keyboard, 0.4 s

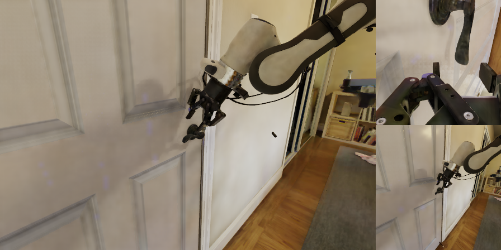R 22 193 604, -51 84 21, 60 52 -61, 55. Camera 382, 0 32 95, 100 0 0

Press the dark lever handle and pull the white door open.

> f1 x1
